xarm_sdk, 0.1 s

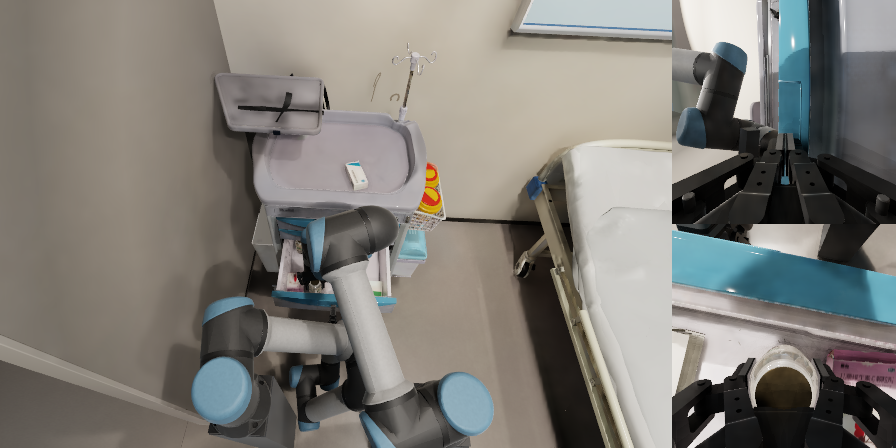R 484 107 -324, -24 -5 -97, -17 98 -1, 48. L 378 28 -304, 82 0 58, 58 0 -82, 1. Camera -119 31 1008, 57 0 -82, 4 -100 3
right.set_servo_cartesian([483.7, 106.7, -324.3, -179.6, -14.2, -170.0])
right.set_gripper_position(482)
left.set_servo_cartesian([378.2, 27.5, -303.6, -54.9, 0.1, -90.0])
left.set_gripper_position(14)

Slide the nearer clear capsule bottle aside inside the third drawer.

right.set_servo_cartesian([494.1, 98.5, -318.5, -179.7, -14.1, -169.9])
right.set_gripper_position(83)
left.set_servo_cartesian([378.2, 27.5, -303.6, -54.9, 0.2, -90.0])
left.set_gripper_position(0)
